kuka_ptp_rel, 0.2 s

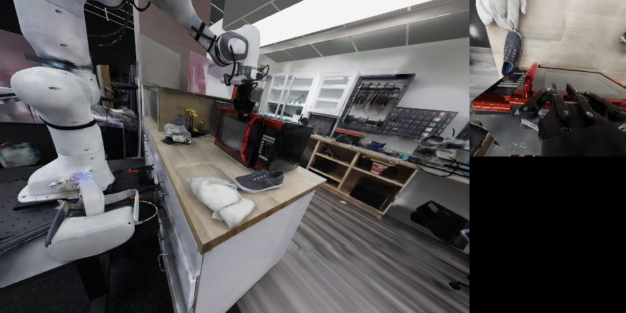R joints -10 3 -5 -107 3 118 -17, -142 -591 259, 0 -12 -99, 100 2 0, 34. Camera -663 -128 317, 69 -62 -36, -60 -78 19

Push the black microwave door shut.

PTP_REL {A1 0.10, A2 0.60, A3 -0.02, A4 0.52, A5 0.22, A6 0.68, A7 -0.24}
GRIP(34.2)
